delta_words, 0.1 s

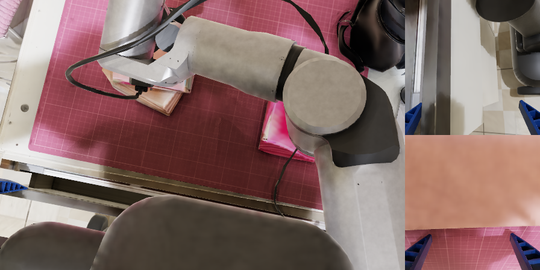R -59 809 322, 4 93 36, -99 -1 12, 85. L -328 896 -36, 63 76 15, -19 34 -92, 102. Camera 840, 4 99 13, 100 -4 0

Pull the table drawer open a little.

R left 1 down 16 near 6 tipaway 0 close 1 L up 26 away 1 tipaway 0 close 4
